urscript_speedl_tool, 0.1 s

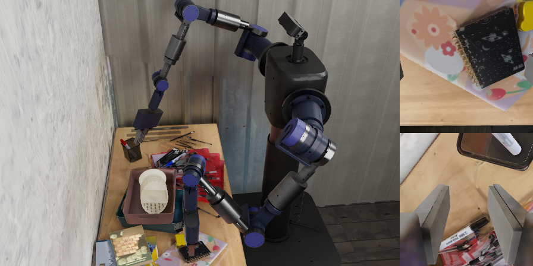R -299 1187 1669, -41 90 -16, 54 38 75, 27. L -34 1191 1035, -2 100 2, -10 -2 99, 90. Camera 1333, 0 56 83, 100 0 0

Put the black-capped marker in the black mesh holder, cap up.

speedl(in_tool([-0.135, 0.069, 0.188, -0.60, -0.65, 1.78]), a=5) # right
rq_move(181) # right
speedl(in_tool([0.000, 0.000, 0.000, 0.00, 0.00, 0.00]), a=5) # left
rq_move(1) # left
